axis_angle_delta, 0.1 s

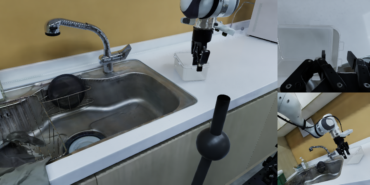R 560 -197 367, 0 0 -100, -89 45 0, 51. Camera -5 475 759, 71 -47 -53, -55 -83 0

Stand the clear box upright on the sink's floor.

position: -0.3 0.0 -1.2; rotation: -0.02 0.17 0.99 0.1; gripper: 2.0
